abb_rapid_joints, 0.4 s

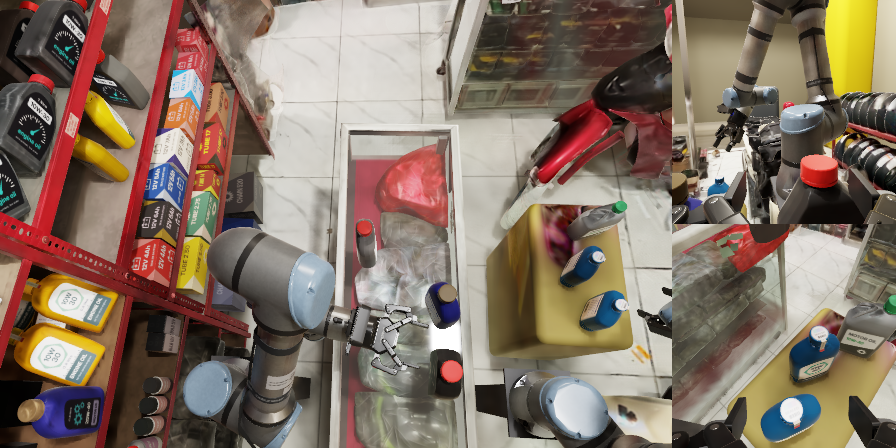R joints -144 -101 -137 -35 130 -94, 256 -672 54, 49 41 -77, 64 -77 -1, 88. L joints -114 -128 -146 89 10 4, 107 -91 222, -23 -97 -1, -97 23 0, 88. Camera 20 2 1246, 34 11 -93, 5 -99 -10
T_ROB_R: MoveAbsJ [-143.8,-100.9,-136.6,-35.4,129.8,-94.4], vmax, fine, tool0;
T_ROB_R: g_MoveTo 87.6;
T_ROB_L: MoveAbsJ [-113.8,-127.6,-146.1,89.2,10.5,4.0], vmax, fine, tool0;
T_ROB_L: g_MoveTo 87.6;

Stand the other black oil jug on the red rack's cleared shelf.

T_ROB_R: g_MoveTo 87.5;
T_ROB_L: MoveAbsJ [-116.8,-129.7,-146.0,90.8,9.6,4.4], vmax, fine, tool0;
